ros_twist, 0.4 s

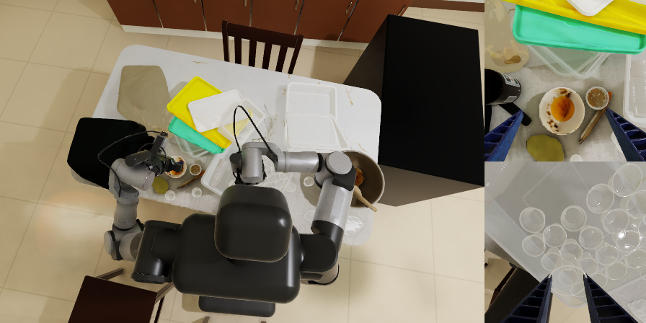R 257 -33 135, 0 0 -100, 47 -88 -1, 40. L 341 313 171, 53 -15 -84, -28 -96 0, 103. Camera 28 -2 1201, 30 1 -95, 8 -100 1

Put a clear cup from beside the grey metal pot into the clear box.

right_twist: {linear: {x: -0.008, y: 0.242, z: -0.024}, angular: {x: -0.01, y: 0.00, z: -1.33}}
right_gripper: {position: 0.037}
left_twist: {linear: {x: 0.000, y: 0.000, z: 0.000}, angular: {x: 0.00, y: 0.00, z: 0.00}}
left_gripper: {position: 0.103}
